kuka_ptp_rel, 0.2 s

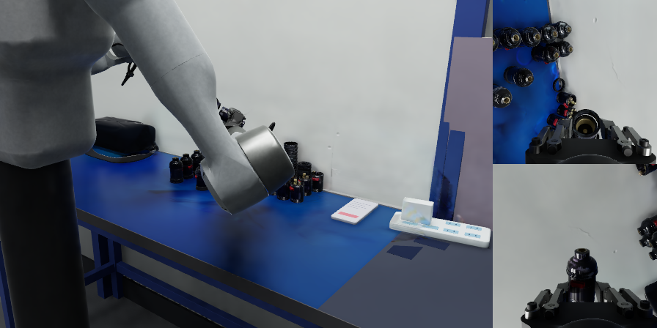R joints -52 57 -10 88 147 -13 -16, 569 -2 202, 76 64 9, -22 40 -89, 34. L joints 28 -56 19 -112 -131 -35 -58, 553 34 226, 70 -28 -66, 65 -14 75, 39. Camera -461 -743 475, 79 52 -31, 55 -83 0

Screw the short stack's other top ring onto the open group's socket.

R: GRIP(20.0)
L: PTP_REL {A1 1.08, A2 -1.80, A3 -1.43, A4 1.14, A5 1.89, A6 1.40, A7 -0.70}
L: GRIP(26.8)
